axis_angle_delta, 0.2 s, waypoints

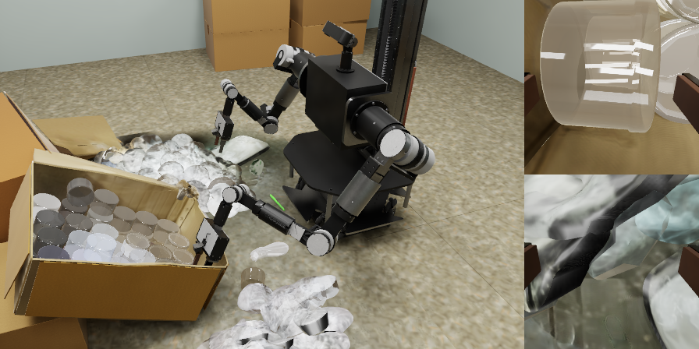R 392 -476 199, 28 0 -96, -2 -100 0, 74. L 688 315 207, 48 18 -86, 11 -98 -14, 74. Camera 881 1466 1391, -29 -77 -56, -94 35 0

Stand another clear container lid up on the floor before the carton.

left position: 0.3 0.0 -0.5; rotation: 0.53 0.53 -0.66 0.2; gripper: 7.4
